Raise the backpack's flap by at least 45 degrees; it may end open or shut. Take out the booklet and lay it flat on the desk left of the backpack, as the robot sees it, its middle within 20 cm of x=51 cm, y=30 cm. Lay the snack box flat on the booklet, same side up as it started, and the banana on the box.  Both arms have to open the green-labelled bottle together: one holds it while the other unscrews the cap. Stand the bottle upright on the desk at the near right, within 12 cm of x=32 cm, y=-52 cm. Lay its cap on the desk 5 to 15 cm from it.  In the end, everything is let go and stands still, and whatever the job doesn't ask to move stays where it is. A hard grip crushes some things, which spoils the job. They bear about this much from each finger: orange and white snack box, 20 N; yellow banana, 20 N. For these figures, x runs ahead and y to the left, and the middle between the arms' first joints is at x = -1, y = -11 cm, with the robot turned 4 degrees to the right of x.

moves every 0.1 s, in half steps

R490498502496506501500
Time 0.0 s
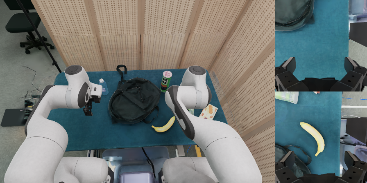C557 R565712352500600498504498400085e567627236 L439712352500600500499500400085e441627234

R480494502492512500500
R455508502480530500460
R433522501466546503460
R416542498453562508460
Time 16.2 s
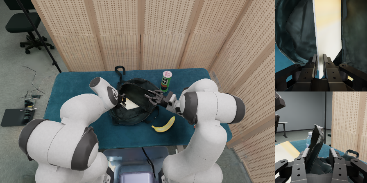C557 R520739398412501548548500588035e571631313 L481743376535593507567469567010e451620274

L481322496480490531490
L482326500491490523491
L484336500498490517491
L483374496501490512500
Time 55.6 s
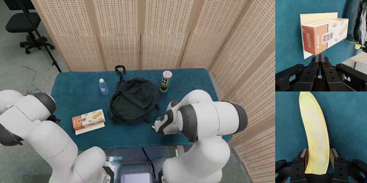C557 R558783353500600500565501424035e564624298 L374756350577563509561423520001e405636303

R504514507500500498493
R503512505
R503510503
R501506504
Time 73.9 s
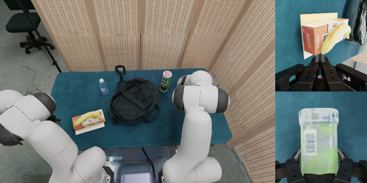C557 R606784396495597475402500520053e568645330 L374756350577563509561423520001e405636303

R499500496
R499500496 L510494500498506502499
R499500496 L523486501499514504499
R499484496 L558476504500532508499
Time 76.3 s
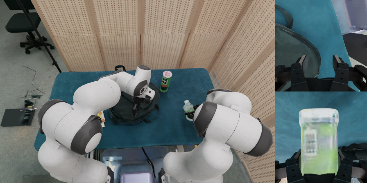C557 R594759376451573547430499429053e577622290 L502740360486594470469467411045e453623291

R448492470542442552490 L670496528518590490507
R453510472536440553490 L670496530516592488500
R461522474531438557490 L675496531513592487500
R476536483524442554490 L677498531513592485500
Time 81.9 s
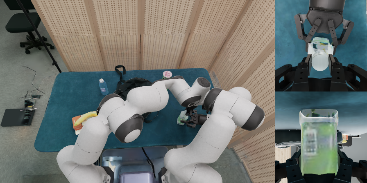C557 R584770368407525525474500403053e600647321 L588748367500600501496501400029e488649310

L487502497498342500490
L487504497498342500490
L487500495496344501490
L487500495496344499490
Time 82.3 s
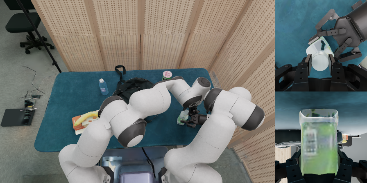C557 R584770368407525525474500403053e600647321 L588748367500600502563502422029e490648307

L488498492496344499490
L488498492496364499490
L490498492496384499490
L490484492496424499490
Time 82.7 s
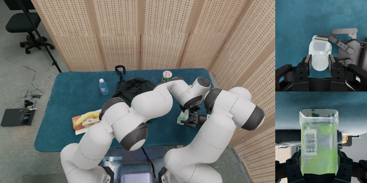C557 R584770368407525525474500403053e600647321 L588748367499600501599501489029e492648303

L492470492496458499490
L492458492496480499490
L492448492496492499490
R497500497 L492454490
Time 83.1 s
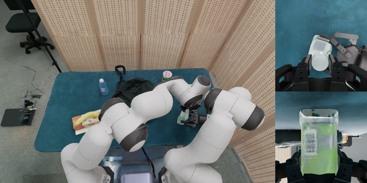C557 R584770368407525525474500403053e600647321 L587745368500600502600500502029e492647303

R497500497 L491466488
R497500497 L494478481494500501490
R497500497 L496488474492500502490
R497500497 L498490474492500502490
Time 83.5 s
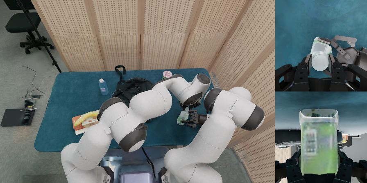C557 R584770368407525525474500403053e600647321 L587743369500600503600500503029e491646302

R497500497 L498490474492500502490
R497500497 L499488476492500502490
R497500497 L500490484
R497500497 L500492492
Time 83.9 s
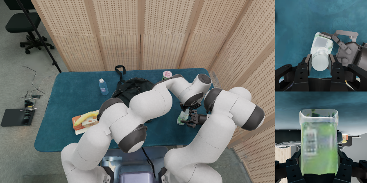C557 R584770368407525525474500403053e600647321 L587741366499600500600501503029e491645302

R497500497
R497500497
R497500497
R497500497 L501502504
R497500497 L501502504
R497500497
R497500497
R497500497
R497500497
R497500497
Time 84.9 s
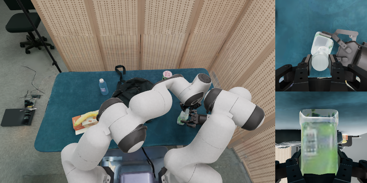C557 R584770368407525525474500403053e600647321 L586741366499600500600501503029e491645301

R497500497
R497500497
R497500497
R497500497
R497500497
R497500497
R497500497500500498532 L492496512
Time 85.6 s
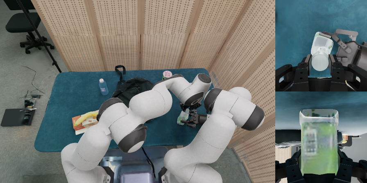C557 R584770368407525525474500403053e600647321 L586741366499600500600501503029e491645302

R497500497500500498532 L482490522
R497500497500500498532 L461490554
R491494496498500502525 L444492582
R489488496499500504516 L441526593
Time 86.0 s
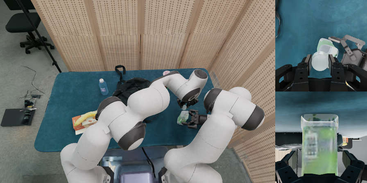C557 R585771368407528525474501404081e600647321 L581740374499600500600501503029e490646304

R489488496499500504507 L447562596
R503484495 L460602577
R519478494 L475628561
R548468487 L485642542
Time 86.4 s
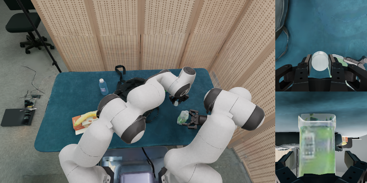C557 R585771367407527525474500403085e600647321 L572753386498600498600502503029e490651310

R574460482 L487644532
R592456480 L488634521505502495490
R598454480 L488624513505500495490
R579462485 L493600506505500495490
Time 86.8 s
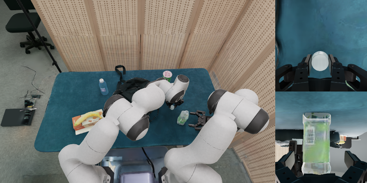C557 R596767363407527526474502404085e603646318 L570775389498600498600502503029e494660315

R559468491 L496582501
R533478499 L500554500
R515484503497498505500 L502536500
R507488505497498505500 L504516501
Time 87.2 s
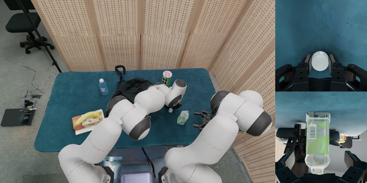C557 R601765362407527526473502404085e605646317 L569784389498600498600502503029e495664317

R505490503495498505500 L504504501
R505490503495498505500 L504500501503500495519
R505492503495498505500 L504502501503500495519
R507494505 L504502501503500495519
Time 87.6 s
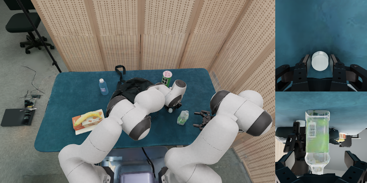C557 R601764362407526526474501404085e605646317 L569785389498600498600502503035e496664317

R505498503 L504502501503500495513
R504500501 L503482503503502497505
R502504500 L502464508
R502504500 L496430511
